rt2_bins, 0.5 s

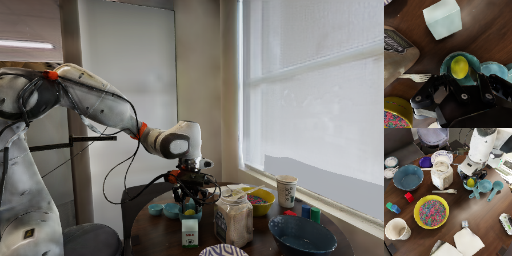R 452 61 46, 0 0 -100, -69 72 0, 52. Camera 158 -562 416, 44 89 -7, 90 -44 -2

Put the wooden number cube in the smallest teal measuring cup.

0 160 146 164 128 128 129 86
